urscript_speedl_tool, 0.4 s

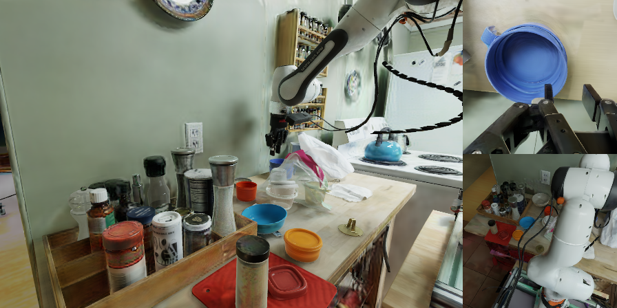R 191 177 948, -4 98 17, -71 9 -70, 37. Camera 303, 0 19 98, 100 -1 0

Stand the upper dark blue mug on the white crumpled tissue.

speedl(in_tool([0.003, -0.001, 0.007, 0.00, 0.00, 0.00]), a=5)
rq_move(150)
